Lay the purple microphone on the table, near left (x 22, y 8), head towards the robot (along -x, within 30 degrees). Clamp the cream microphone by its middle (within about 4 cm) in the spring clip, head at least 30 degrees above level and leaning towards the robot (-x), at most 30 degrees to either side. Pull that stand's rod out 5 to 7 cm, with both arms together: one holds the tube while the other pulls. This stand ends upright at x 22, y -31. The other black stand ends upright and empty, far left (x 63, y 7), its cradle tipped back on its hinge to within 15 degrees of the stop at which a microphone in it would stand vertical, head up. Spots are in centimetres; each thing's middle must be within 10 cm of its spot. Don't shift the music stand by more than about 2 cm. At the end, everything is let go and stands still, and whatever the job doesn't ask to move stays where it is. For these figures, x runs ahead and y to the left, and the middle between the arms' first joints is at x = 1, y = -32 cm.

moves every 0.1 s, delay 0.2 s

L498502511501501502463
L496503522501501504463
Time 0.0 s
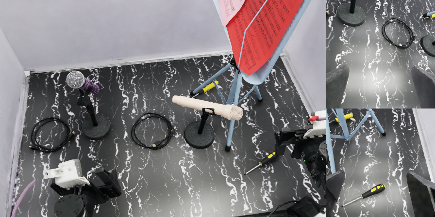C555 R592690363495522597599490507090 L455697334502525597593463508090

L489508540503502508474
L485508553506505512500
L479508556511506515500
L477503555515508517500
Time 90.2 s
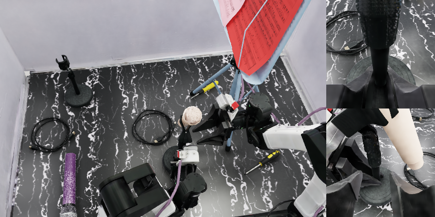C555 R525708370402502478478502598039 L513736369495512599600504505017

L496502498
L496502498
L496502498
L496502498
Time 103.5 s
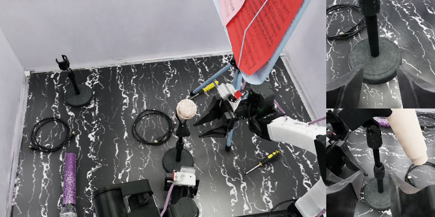C555 R525698369404503471471502596036 L514734353510510599599500490049

done
